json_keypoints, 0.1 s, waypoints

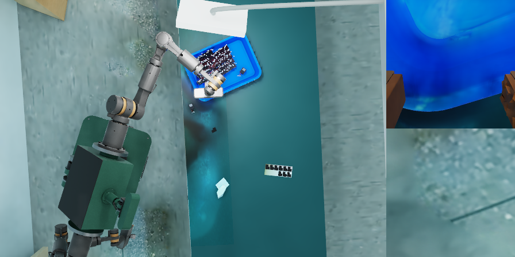R 306 -417 -416, 16 0 -99, 0 -100 0, 72. L 513 589 83, -1 0 -100, 93 36 -1, 37. Base. Camera 509 453 1976, -1 -3 -100, 95 31 -2
{"right": {"points": [287.1, -417.0, -297.8, 306.1, -370.9, -416.2, 306.0, -462.8, -416.3]}, "left": {"points": [513.9, 589.0, 202.8, 539.5, 599.4, 82.7, 486.6, 579.3, 83.0]}, "base": [0.0, 0.0, 0.000]}

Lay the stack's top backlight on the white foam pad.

{"right": {"points": [287.1, -416.8, -297.7, 306.1, -370.7, -416.1, 306.0, -462.6, -416.3]}, "left": {"points": [482.0, 547.8, 203.3, 505.2, 561.8, 83.2, 457.6, 534.4, 83.4]}, "base": [-0.1, 0.0, 0.000]}
